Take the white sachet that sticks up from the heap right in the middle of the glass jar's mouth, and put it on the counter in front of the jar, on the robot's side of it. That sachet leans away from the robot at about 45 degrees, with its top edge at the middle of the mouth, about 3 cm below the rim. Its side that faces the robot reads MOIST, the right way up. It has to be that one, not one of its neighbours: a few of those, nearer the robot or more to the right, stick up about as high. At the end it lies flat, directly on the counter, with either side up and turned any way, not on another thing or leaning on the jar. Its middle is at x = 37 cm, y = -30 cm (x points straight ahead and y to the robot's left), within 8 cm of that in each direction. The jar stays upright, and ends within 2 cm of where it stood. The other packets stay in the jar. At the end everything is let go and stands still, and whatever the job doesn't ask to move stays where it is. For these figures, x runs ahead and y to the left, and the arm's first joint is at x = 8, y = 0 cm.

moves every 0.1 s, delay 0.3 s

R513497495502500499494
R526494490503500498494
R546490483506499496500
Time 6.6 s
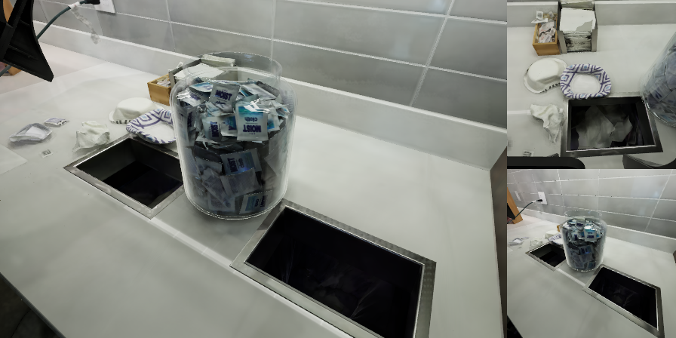C539 R412543369544567561582499442073

R556488481507497495500
R561489481508495495500
R561494484507492496500
R561497485507491497500
R561496486508490497500
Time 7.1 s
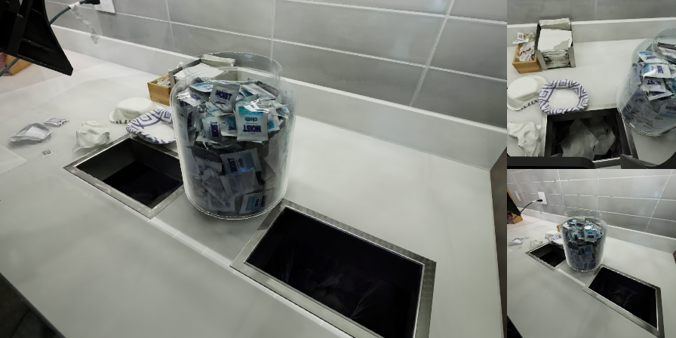C539 R427538362552559562578498437067

R561494486509491497500
R561494486509491497500
R556495488509492497500
R552497489508492497500
R542500492507493499500
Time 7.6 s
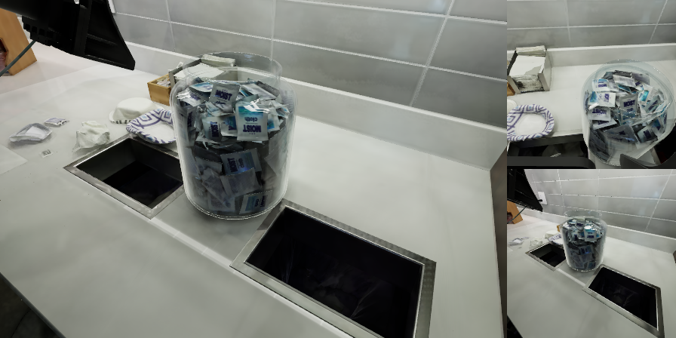C539 R458531350557545569578498437067

R536501493506494499500
R527504496505495501500
R522506497504496501500
R514510499502496503500
R508513500501497504500
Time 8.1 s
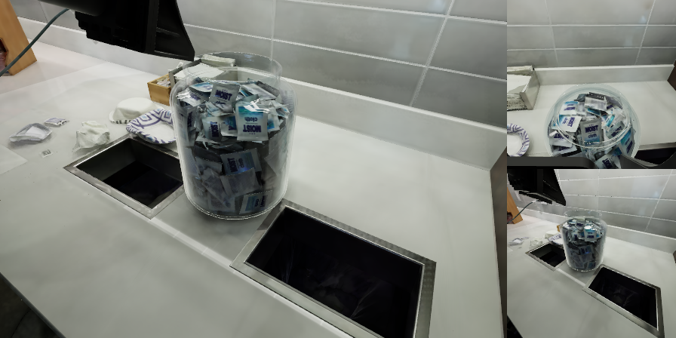C539 R478526343557534575580498440067

R506514501501498504500
R505515501501498504500
R506516500500499504500
R505516500500499505500
R506516499500499504500
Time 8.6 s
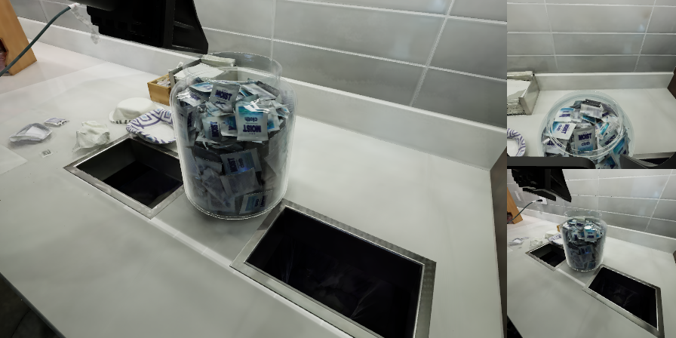C539 R481524343556531577581498442067

R504513499500500504500
R501507499
R499503501
R499503501
R499503501
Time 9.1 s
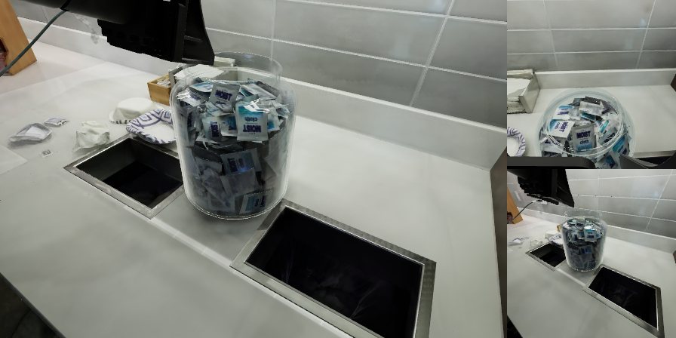C539 R483527343554532578582501443067

R499503501
R499503500
R499503500
R500502501
R500500500
hold
R500499500
hold
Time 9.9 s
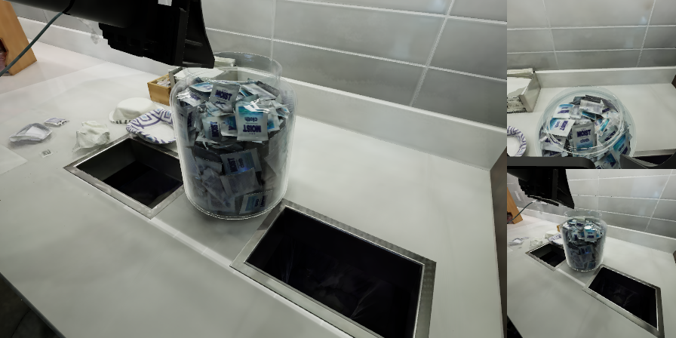C539 R482528343554533578582502443067

R507499514503500499494
R514500527505501499494
R519503537507502501500
R519511543507503504500
R522511542507504504500
R522506536507505503500
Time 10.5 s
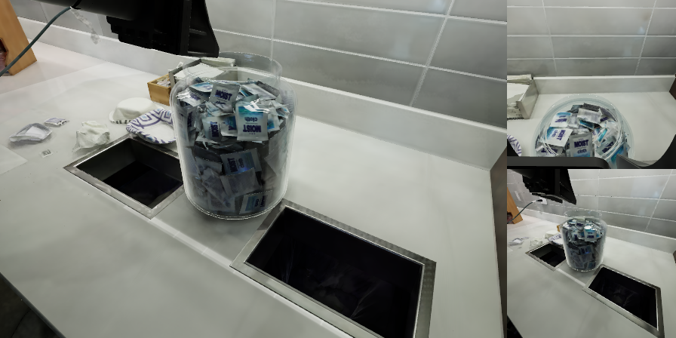C539 R485526345555528579582499443058

R522504533505504500500
R521498530503504496500
R517494526502503494500
R513491520501502494500
R511491515500501493500
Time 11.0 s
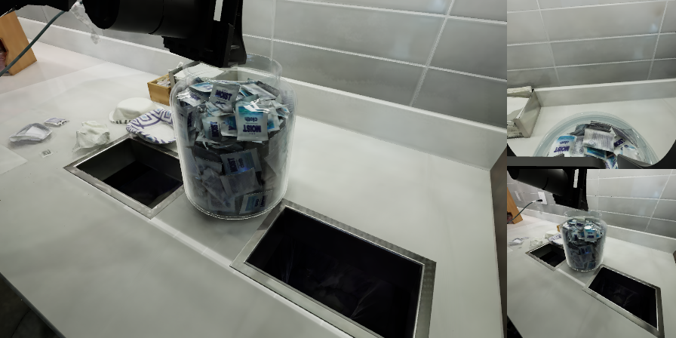C539 R492533362553524581582507444060

R511492512499501492500
R510495512498501492500
R509495512498500492500
R508494511498500492500
R508493510498500492500
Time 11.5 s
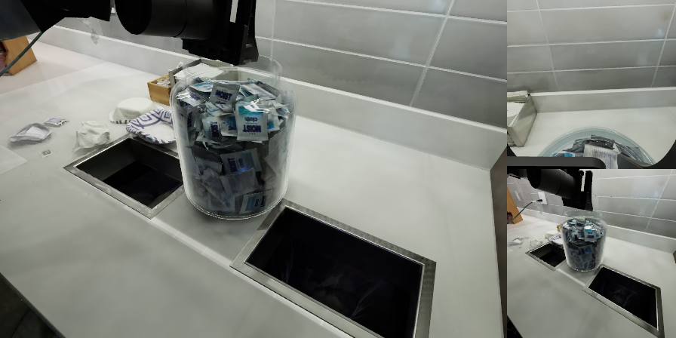C539 R497535370554522581583503444060

R507492509498500492500
R507493510498500492500
R505494508499500494500
R503494505499501495500
R503493503500501496500
